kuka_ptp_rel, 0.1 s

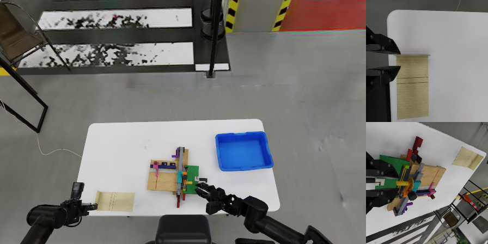R joints 0 -68 41 -130 8 9 11, 333 -79 132, 48 70 -53, 78 -7 62, 20. L joints -108 114 -122 -120 88 57 12, 243 483 99, 27 -2 -96, -4 -100 1, 25. Camera 55 -30 1339, 49 2 -87, 1 -100 -2

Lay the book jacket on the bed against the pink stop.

R: GRIP(20.4)
L: PTP_REL {A1 -0.03, A2 -0.48, A3 -0.77, A4 0.19, A5 0.00, A6 -0.78, A7 0.11}
L: GRIP(26.1)
